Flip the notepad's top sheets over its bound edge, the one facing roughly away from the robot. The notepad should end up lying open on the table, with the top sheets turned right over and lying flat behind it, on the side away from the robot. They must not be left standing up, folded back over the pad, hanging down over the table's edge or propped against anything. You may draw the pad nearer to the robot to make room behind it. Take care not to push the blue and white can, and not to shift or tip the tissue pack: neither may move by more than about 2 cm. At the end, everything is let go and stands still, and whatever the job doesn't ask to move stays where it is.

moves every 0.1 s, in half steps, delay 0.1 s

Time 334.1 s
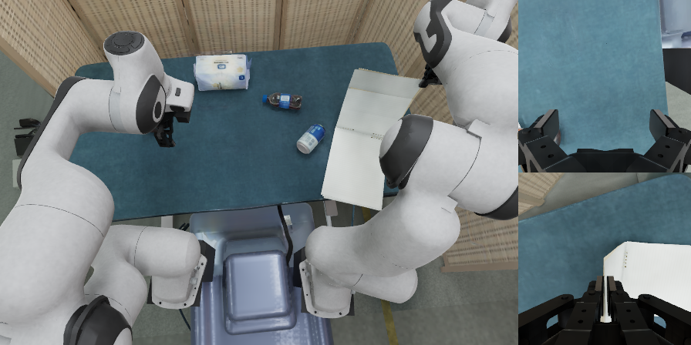C570 R635689399500600498484498401004e581602295 L447683349501600501493501400085e438602229

R512524562
R511528559497498501496
R512532558
R511534555
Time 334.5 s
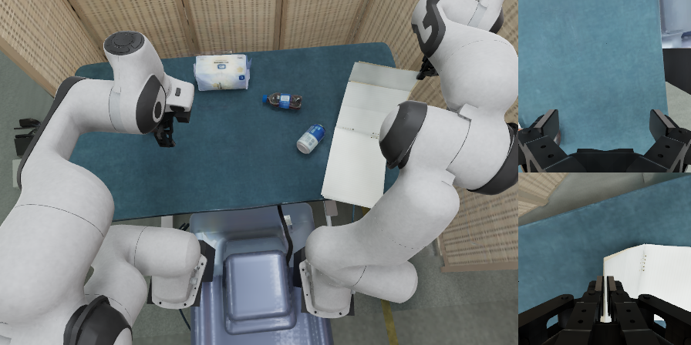C570 R637695410500600496485496401004e585610306 L447683349501600501493501400085e438602229

R512542551499500502496
R511544549
R510544548
R509548545499500502496
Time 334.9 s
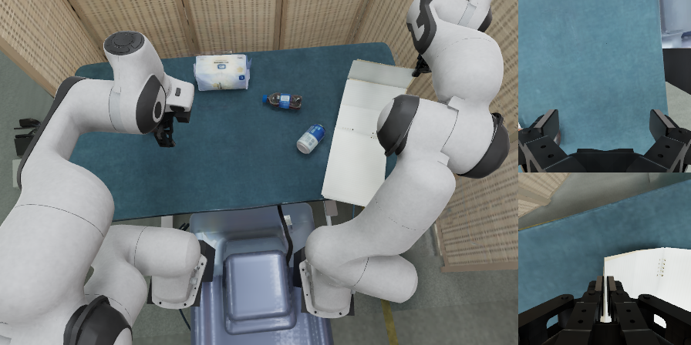C570 R640705420499600495485495401004e589620316 L447683349501600501493501400085e438602229

R508550541
R505542533
R505546528
R503550528499500502496
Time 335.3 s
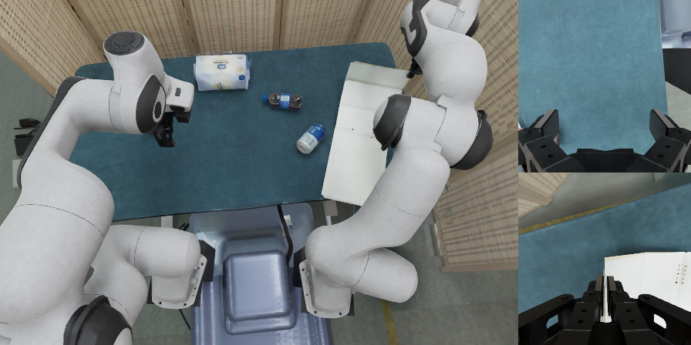C570 R642715427499600494485494401004e592630324 L447683349501600501493501400085e438602229

R503558528
R503558523
R504552526502500501516
R507556529502500501516
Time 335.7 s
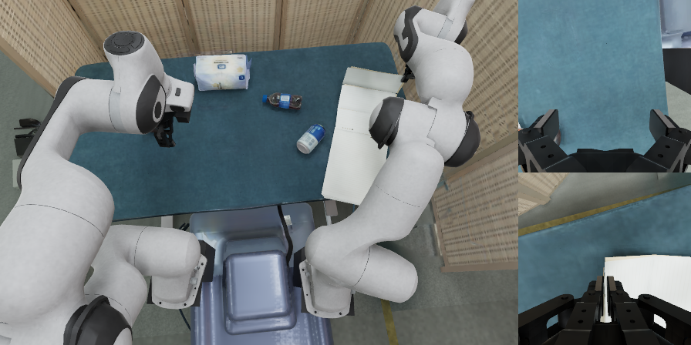C570 R643727431499600492485492401004e594640329 L447683349501600501493501400085e438602229

R507554529502500501515
R508552532504500502528
R510544537506500501522
R513546545506500501533
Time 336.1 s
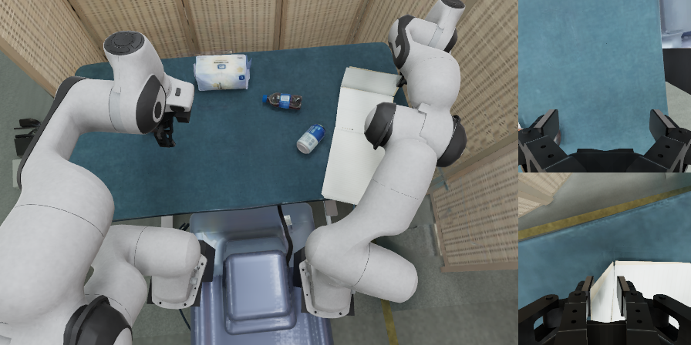C570 R644738437499600494485494401028e596653333 L447683349501600501493501400085e438602229

R511544544506500501524
R506522531505500502515
R501488512504500502510
R500468500
